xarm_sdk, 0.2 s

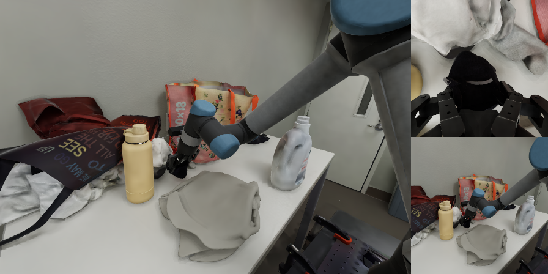R 643 203 65, 42 5 -91, 13 -99 0, 57. Camera 116 493 400, 74 -59 -31, -60 -80 7
arm.set_servo_cartesian([643.1, 202.5, 65.4, 179.9, -25.1, 7.4])
arm.set_gripper_position(572)

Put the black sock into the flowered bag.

arm.set_servo_cartesian([638.0, 201.1, 82.8, 179.9, -25.2, 7.5])
arm.set_gripper_position(180)
